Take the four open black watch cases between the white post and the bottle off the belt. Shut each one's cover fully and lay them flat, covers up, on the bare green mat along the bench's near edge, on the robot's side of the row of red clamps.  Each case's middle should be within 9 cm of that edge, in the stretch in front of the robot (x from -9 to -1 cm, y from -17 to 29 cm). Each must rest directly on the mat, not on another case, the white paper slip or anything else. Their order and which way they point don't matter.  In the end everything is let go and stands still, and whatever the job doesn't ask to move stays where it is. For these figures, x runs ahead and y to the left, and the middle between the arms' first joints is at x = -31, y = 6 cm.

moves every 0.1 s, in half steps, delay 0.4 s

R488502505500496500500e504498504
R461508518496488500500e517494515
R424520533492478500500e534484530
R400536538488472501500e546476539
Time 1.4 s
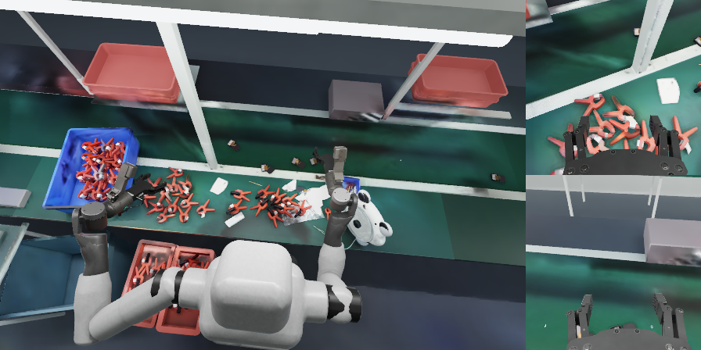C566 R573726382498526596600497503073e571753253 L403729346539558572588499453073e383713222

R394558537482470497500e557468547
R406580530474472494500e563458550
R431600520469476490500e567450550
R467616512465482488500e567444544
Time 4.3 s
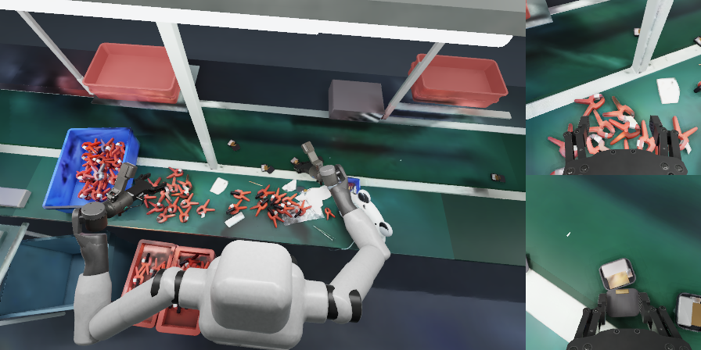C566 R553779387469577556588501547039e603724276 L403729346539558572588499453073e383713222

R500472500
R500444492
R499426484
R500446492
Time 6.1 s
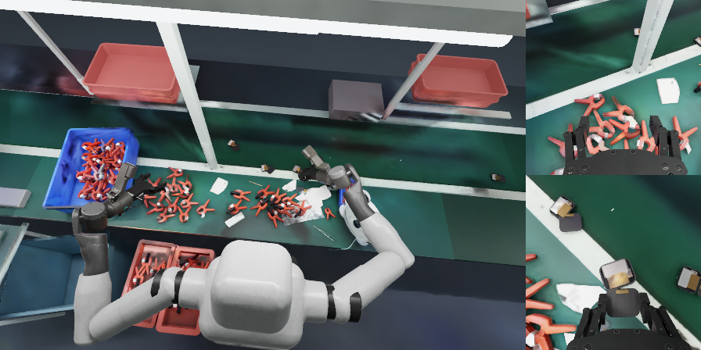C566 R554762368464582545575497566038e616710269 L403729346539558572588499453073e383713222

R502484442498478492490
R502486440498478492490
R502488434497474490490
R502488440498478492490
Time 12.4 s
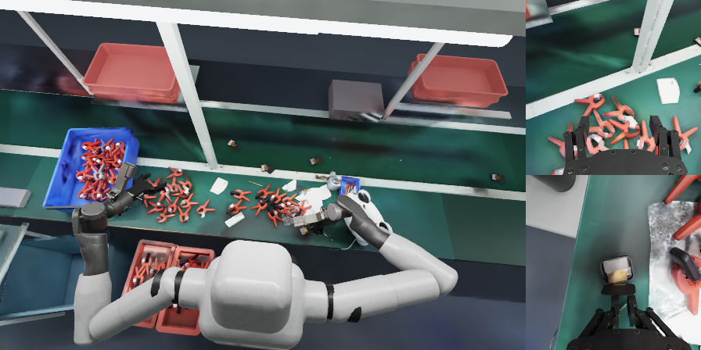C566 R560775307479598499481497598010e627687253 L403729346539558572588499453073e383713222

R483506491
R485506491
R485508491
R490506495
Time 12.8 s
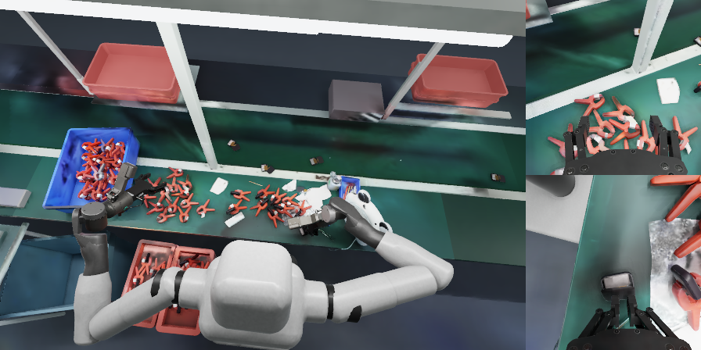C566 R555776305479598499481497598010e626688256 L403729346539558572588499453073e383713222

R494508494
R498512496
R498512496
R500506498
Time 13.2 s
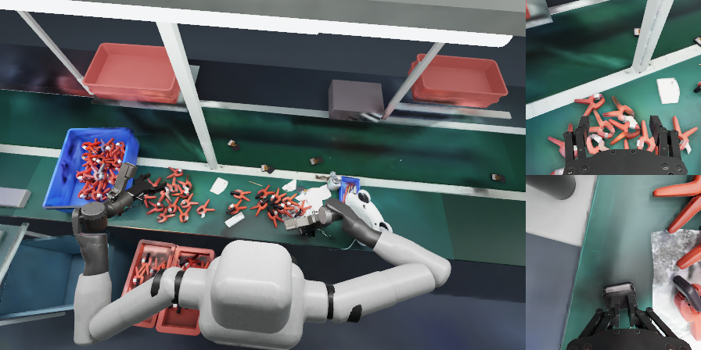C566 R553777304479598499481497598010e626689258 L403729346539558572588499453073e383713222

hold
hold
hold
R496476508502512504500
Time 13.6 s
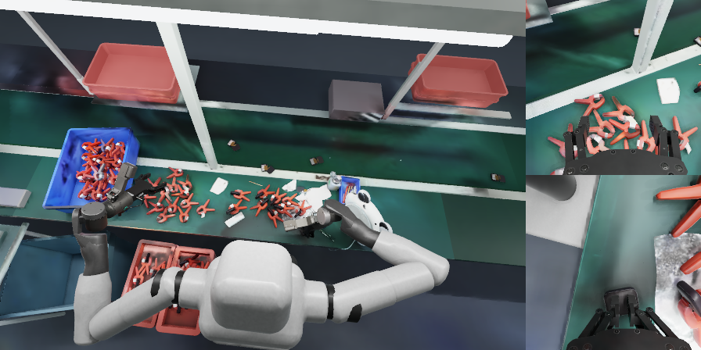C566 R552779304479598499481497598010e625689259 L403729346539558572588499453073e383713222

R493450516503526510500
R488434533505532514540
R485432543505534514540
R483434553505534512540
R483438557505534512531
R486444565505536512519
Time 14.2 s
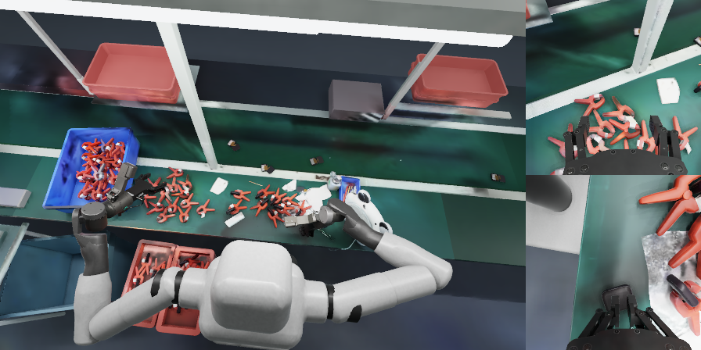C566 R551773306474597501493497600016e626688256 L403729346539558572588499453073e383713222

R488450567503536512508
R492458569501534512500
R496464570501532510500
R501478548502522506500
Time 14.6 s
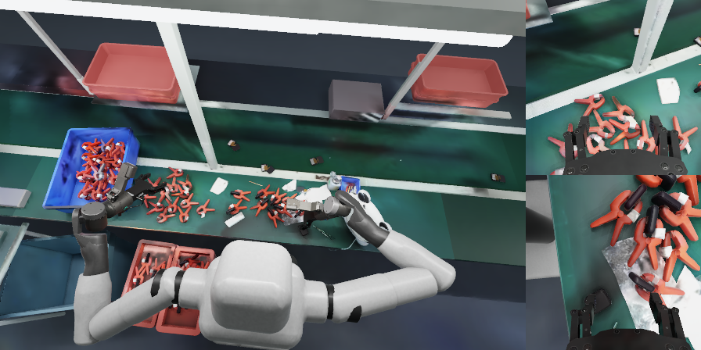C566 R547761316467594511519495598068e626687256 L403729346539558572588499453073e383713222

R503484548500522506500
R506486560498530506500
R507488550500522504500
R509494548500522506500e495494516
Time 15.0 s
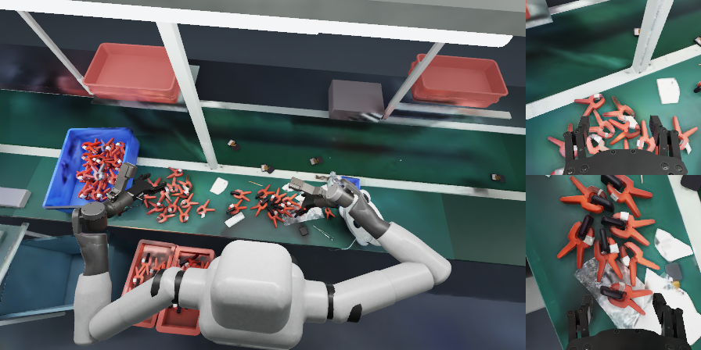C566 R546753329464591520542497591072e625689260 L403729346539558572588499453073e383713222

R516496561500530506500e491494523
R517498549500522502500
R515502547498522502500
R520506559498530504500
